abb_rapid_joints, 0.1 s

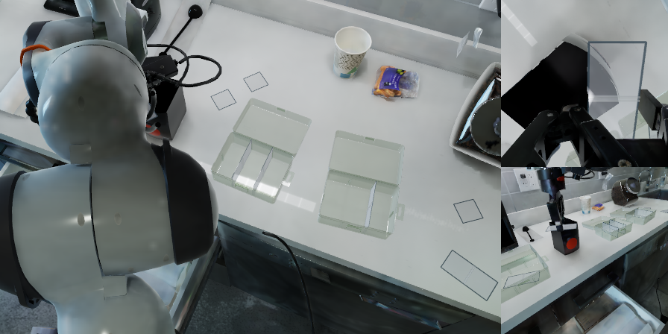R joints -18 11 34 -116 -6 125 -18, 557 154 130, -2 2 -100, -60 80 3, 50. Camera -1 -151 962, 45 4 -89, 9 -100 0
MoveAbsJ [-17.9,10.9,34.2,-115.8,-5.7,124.5,-18.3], vmax, fine, tool0;
g_MoveTo 50.3;

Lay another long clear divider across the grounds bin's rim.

MoveAbsJ [-17.0,10.9,34.0,-115.2,-7.6,124.4,-15.4], vmax, fine, tool0;
g_MoveTo 9.8;
